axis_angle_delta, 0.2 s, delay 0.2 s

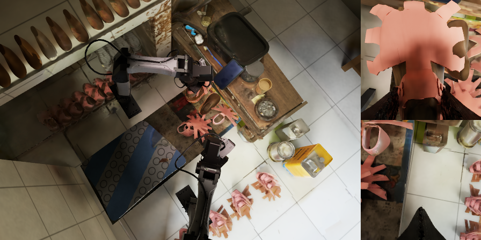R 227 -172 179, 50 11 -86, 21 -98 0, 0. L 309 145 182, 23 -1 -97, 25 -97 7, 44. Camera 16 -180 1311, 13 19 -97, 84 -54 0

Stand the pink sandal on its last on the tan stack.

right position: 0.0 0.0 0.0; rotation: -0.53 0.55 -0.65 0.1
left position: 1.4 -0.6 -2.3; rotation: -0.98 0.19 -0.05 1.8; gripper: 0.0
